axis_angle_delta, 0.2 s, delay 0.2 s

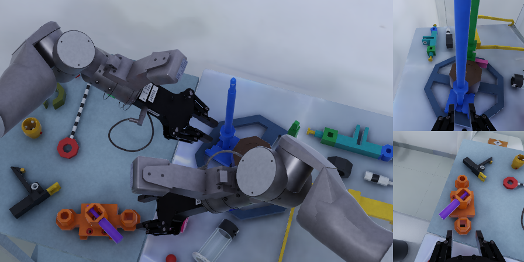R 353 130 76, -19 68 -70, 96 28 1, 37. L 520 77 70, -4 -87 -50, -100 4 1, 23. Camera 104 -29 1031, 39 12 -91, 29 -96 0

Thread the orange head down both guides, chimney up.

right position: -0.6 2.6 -3.3; rotation: 0.13 -0.42 -0.90 0.1; gripper: 3.8
left gripper: 2.4
